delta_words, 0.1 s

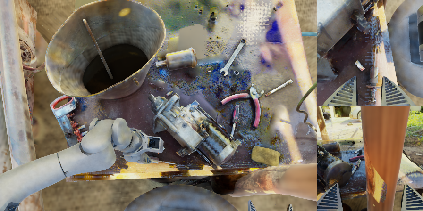R 341 990 -7, 8 35 93, 99 3 -10, 119. L -56 1021 173, 25 97 0, -9 2 -100, 47. Camera 1132, -2 94 33, 100 2 0

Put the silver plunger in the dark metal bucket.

L right 1 down 33 near 7 cw 3 close 11
